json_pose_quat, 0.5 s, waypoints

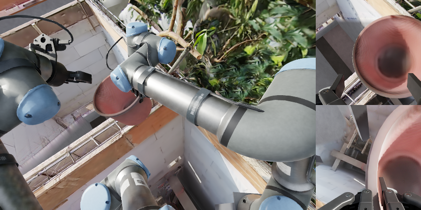R 415 190 253, -33 14 -93, 47 88 -3, 11. L 377 373 438, 50 2 -86, -1 -100 -3, 87. Camera 7 -8 861, 52 15 -84, 8 -99 -13
{"right": {"position": [0.415, 0.190, 0.253], "rotation": [0.179, -0.242, -0.953, -0.028], "gripper": 0.011}, "left": {"position": [0.377, 0.373, 0.438], "rotation": [0.015, -0.965, 0.007, -0.261], "gripper": 0.087}}

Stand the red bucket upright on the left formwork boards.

{"right": {"position": [0.398, 0.248, 0.195], "rotation": [0.232, -0.145, -0.956, -0.103], "gripper": 0.000}}
